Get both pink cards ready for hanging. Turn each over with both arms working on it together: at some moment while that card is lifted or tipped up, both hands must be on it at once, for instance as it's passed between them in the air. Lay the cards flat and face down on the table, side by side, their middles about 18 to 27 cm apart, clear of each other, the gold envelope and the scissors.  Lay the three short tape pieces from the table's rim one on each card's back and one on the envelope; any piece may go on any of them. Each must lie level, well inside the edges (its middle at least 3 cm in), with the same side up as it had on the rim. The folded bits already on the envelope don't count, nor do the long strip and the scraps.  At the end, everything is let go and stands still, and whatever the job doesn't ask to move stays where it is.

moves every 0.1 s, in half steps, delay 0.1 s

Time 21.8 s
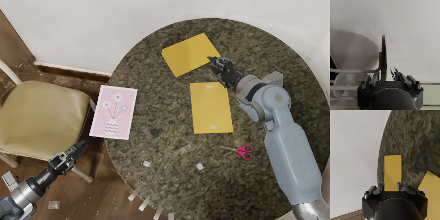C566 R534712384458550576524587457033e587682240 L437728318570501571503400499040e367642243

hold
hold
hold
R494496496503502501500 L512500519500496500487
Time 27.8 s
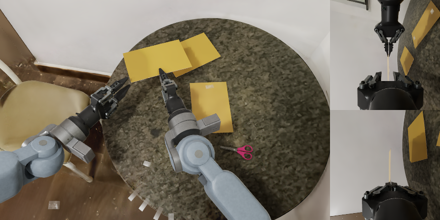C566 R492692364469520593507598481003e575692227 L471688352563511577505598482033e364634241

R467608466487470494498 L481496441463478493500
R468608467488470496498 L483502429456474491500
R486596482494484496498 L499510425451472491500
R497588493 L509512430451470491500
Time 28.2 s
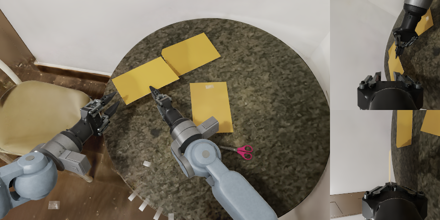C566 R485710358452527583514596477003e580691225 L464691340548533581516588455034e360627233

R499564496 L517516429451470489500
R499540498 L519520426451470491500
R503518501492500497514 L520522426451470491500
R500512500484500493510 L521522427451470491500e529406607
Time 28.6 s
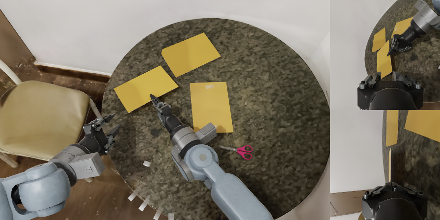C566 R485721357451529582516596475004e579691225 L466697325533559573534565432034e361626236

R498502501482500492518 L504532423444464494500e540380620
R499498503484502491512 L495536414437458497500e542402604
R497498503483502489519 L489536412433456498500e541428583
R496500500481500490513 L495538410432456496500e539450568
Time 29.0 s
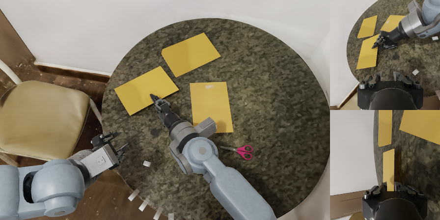C566 R485724357454544578523590463023e579690228 L469703312525579556552538424034e366614252

R507494484492500495508 L501536414434458496500e535462557
R518494469 L503534426440460493500e531470546
R526494456 L507532440469478497500
R526480458 L504536443494494500500
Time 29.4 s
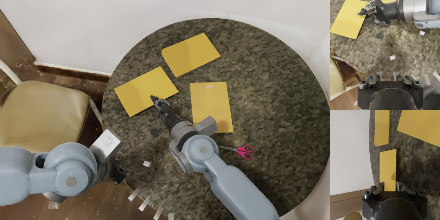C566 R487724352456550575526587458033e581689229 L470711294518595524573503432034e372608262

R519444467 L509544419498500501496
R518420474 L510546415
R506438489 L509540424
R504474499e500502496 L506536433e518518523
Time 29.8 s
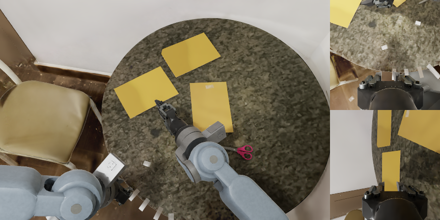C566 R491714346456550575526587458033e587688225 L471718281517596524574503433031e374611265

Re495504493 L504520462e514506518
L500508483
hold
hold
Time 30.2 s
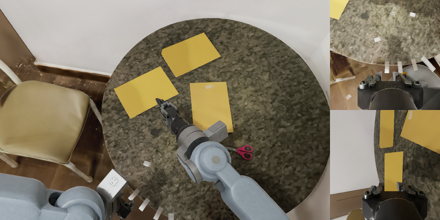C566 R491713346456550575526587458033e586688225 L472722275518596523574503433031e376614268

R523490527503510503500 L504528505500504500495
R549480554506520504500 L510554509500508500495
R575474578508528503500 L504552509
R583470588510532503500 L500534506
R593470590510534505500e466510513 L500516504500500500473
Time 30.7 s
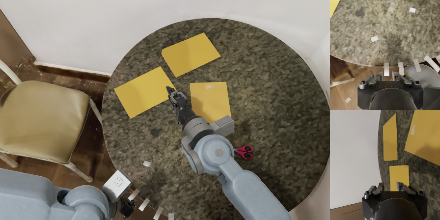C566 R502708357467545583518589459033e584689226 L474729276519596522571502430026e379616270

R593472586510534505500e463512514 L498508501498500501473
R605482577510534503500 L498502501499500503484
R609486569508530503500 L498502501501500502488
R618488559507524502500 L498488501500500500488
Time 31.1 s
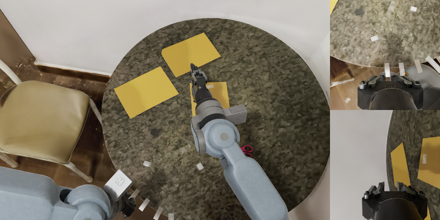C566 R521703374486538591506593463033e580690229 L474730276518596522571502430012e380617271

R621490552504520500500 L498472501500500500488e497474497
R626498543504518499500 L502452532500496500490e497460499
R629498540504518500500 L505444562502494499490
R630502535504518500500e506498500 L509446601504492500490
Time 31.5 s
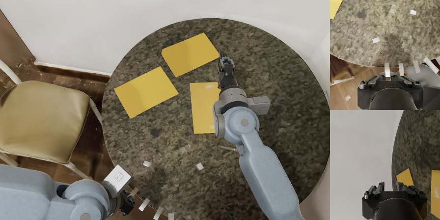C566 R545700385498534594500594466033e582688231 L474724279518596521572501431012e379612271

R631502533504518499500e503498503 L508456615503490501490
R616504528502516499500 L511468627504488500490
R597504524502512499500 L509480627504486500490
R558498516502508499500 L508488626503486501490
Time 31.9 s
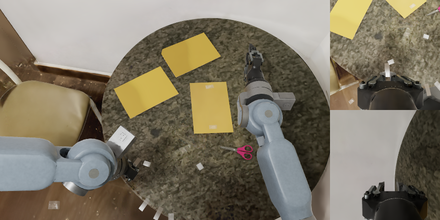C566 R568700391509531595497595469033e583688232 L476717300516596522577502436012e382606273

R523502504 L506492626502486499490
L507494628502486499490
L504496627503486501490e551476538
L508496626503486501490e559474541
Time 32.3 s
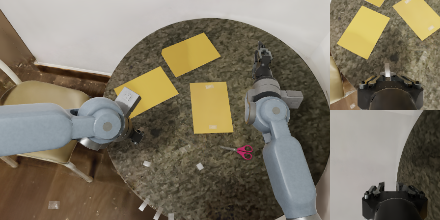C566 R573700392511531594496595469033e584687232 L478716323515596524582501443012e389604280

L502496628503486501490
L501506620503486501490
L502516611501486502490
L504530588500486500490e563502536
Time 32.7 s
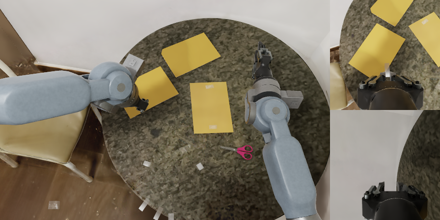C566 R573700392511531594496595469033e584687232 L480717346512596526587502450012e400602287

L501536581502486499490e562502532
L496538566501488502490
L498534556501490502490
L498532529
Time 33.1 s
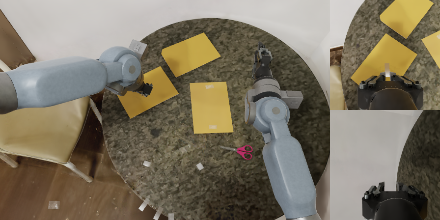C566 R573700392511531594496595469033e584687232 L481723360510596527591502458012e411604293

L497526510e527492509
L499514503e521484505
L498500505
L497500503
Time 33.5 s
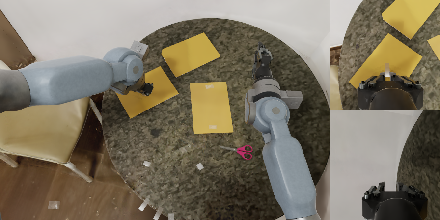C566 R573700392511531594496595469033e584687232 L481728362510596526591502459012e415605294

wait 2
L501498502500500500514
L501498502500500500514
L500478500500502500515
L500456496498506501507e509450496
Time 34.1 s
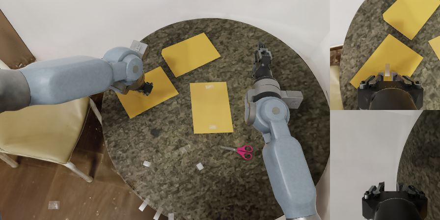C566 R573700392511531594496595469033e584687232 L480727363509596527591503459023e415603294

L500444457498508501500e492430486
L499444421499510503500
L502460383496512501500
L503468374496512501500
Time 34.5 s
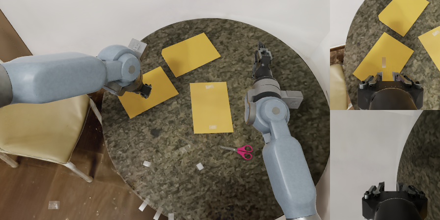C566 R573700392511531594496595469033e584687232 L480717353510596526589503454027e412592291

L506478367496512501500
L506484367496512501500
L503494364494512500500
L502496366494512500500
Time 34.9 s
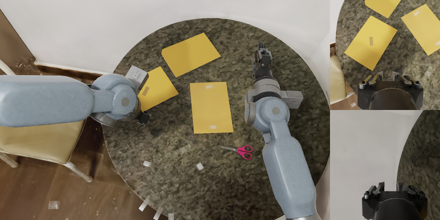C566 R573700392511531594496595469033e584687232 L480712329510597523585503448027e404586285

L502500366496512501500
L504500366496512501500
L502506366494512502500
L502510373496510501500
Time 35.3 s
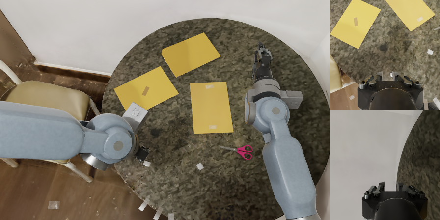C566 R573700392511531594496595469033e584687232 L480712304511597520581503442027e400584282

L501518386498506501500e490534506
L500526395e492546514
L504530400
L504532404
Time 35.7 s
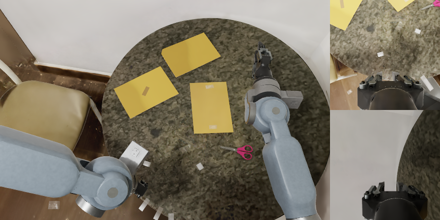C566 R573700392511531594496595469033e584687232 L480716284511597520580504440027e400590284

L501532414
L499528425e514550520
L500516457e502534510
L502506478
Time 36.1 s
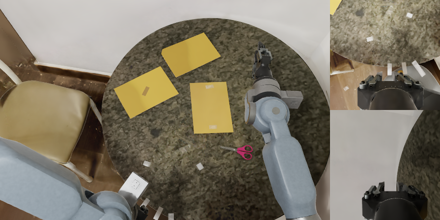C566 R573700392511531594496595469033e584687232 L480722269510598519580504440027e404597288

L504498499
hold
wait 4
L505526502497504499500
L511552506497506497500
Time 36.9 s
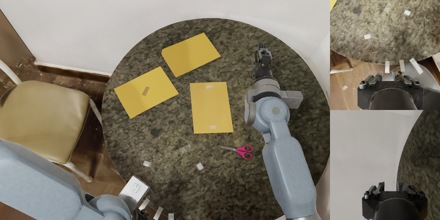C566 R573700392511531594496595469033e584687232 L481722268512598519579502439027e404600289

L503550507
L500534506
L501516504501500502472
L499508503501500502472
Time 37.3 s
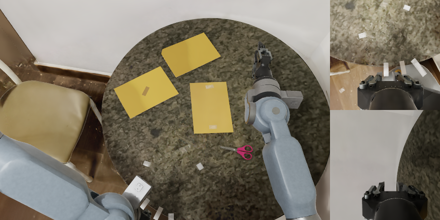C566 R573700392511531594496595469033e584687232 L482730269513598517578501437023e406604290

L498502501500500500482e493508498
L498502501500498500487e492508497
L498486501500498500487
L499470503500500500487
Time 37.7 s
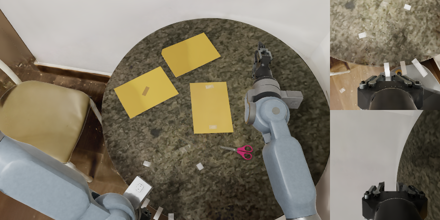C566 R573700392511531594496595469033e584687232 L482730269512598518578501437013e405605290

L511456539504500499490
L521450576507496495490
L528454609510494494490e470476479
L527460620511494496490e475488484
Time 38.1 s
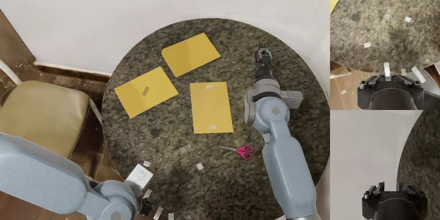C566 R573700392511531594496595469033e584687232 L484722277513597519578501438013e403599288

L530470626509492495490
L531476630509492495490
L528484633511492496490
L529490630511494496490e507520508
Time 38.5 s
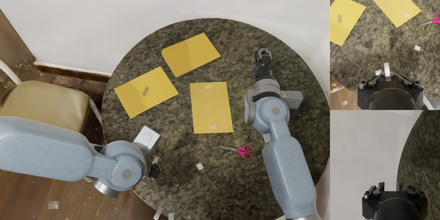C566 R573700392511531594496595469033e584687232 L490717301516596525581502441013e401597287

L528494628510494494490e508530510
L527500625509492495490
L525498625509492496490
L528498627509494496490
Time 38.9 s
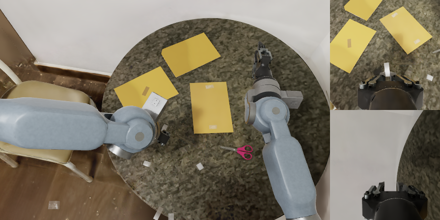C566 R573700392511531594496595469033e584687232 L497716325518593532583503444013e405601289

L526498627509494495490
L526498627509492495490e535528519
L522498629509492496490e540530519
L525500625507492495490
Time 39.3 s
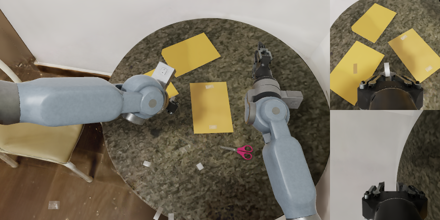C566 R573700392511531594496595469033e584687232 L503716349520590538585503447013e413604293

L523504626509492495490
L522508629511492496490
L515516610507492497490
L512520596507492497490
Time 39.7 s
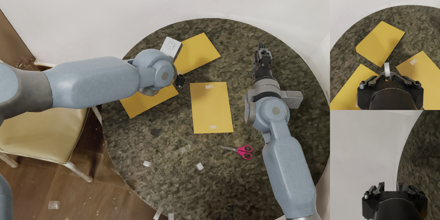C566 R573700392511531594496595469033e584687232 L510717373522587544587503450013e424610297

L509528589509492496490
L512536581509492495490
L508536570507494495490
L500532562506494498490
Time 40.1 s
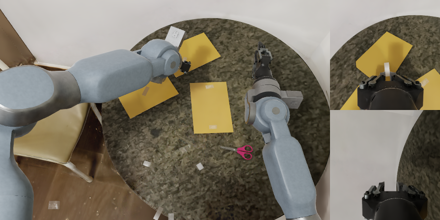C566 R573700392511531594496595469033e584687232 L514723389524584549589502454013e434618299

L494526539504494500490
L491524516
L493516503
L494508502
